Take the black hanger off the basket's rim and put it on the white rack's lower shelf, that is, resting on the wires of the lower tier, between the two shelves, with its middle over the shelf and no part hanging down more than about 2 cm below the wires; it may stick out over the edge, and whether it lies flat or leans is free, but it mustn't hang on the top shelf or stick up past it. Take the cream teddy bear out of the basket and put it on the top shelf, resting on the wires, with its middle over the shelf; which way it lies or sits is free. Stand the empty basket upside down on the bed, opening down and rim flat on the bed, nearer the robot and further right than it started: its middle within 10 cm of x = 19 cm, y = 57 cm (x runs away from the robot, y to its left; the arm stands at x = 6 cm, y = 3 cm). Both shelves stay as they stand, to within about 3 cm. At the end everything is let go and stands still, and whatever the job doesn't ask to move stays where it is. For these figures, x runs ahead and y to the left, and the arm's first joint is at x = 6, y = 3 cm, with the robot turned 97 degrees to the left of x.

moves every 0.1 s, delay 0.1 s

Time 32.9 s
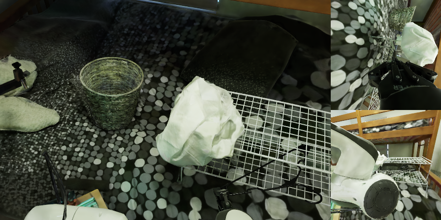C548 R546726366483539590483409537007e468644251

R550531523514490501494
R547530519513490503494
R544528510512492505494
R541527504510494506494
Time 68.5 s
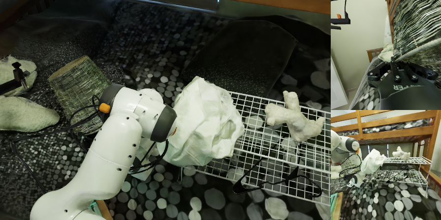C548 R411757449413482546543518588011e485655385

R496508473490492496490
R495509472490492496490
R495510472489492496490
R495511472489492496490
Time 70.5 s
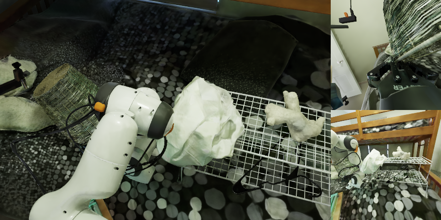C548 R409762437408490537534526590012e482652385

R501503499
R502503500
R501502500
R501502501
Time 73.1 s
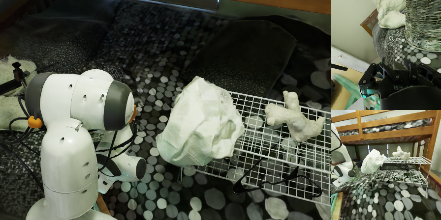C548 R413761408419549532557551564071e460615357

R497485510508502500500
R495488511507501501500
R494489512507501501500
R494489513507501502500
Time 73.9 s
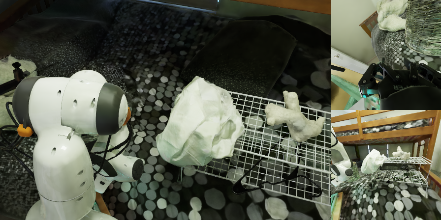C548 R412757409421549536559546566071e457612351

R501498503
hold
hold
hold
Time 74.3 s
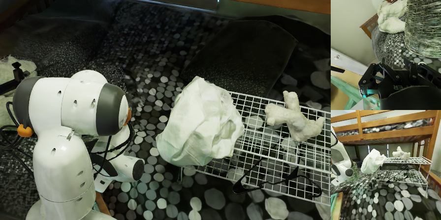C548 R412756410421547538559546567071e457612351

R499502499
R499502499
R499502499
R500502499
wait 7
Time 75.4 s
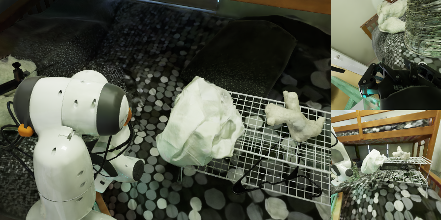C548 R412757410420547538559546566071e458612351

hold
hold
hold
hold
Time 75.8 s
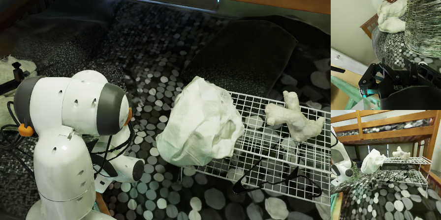C548 R412757410420547538559546566071e458612352

done
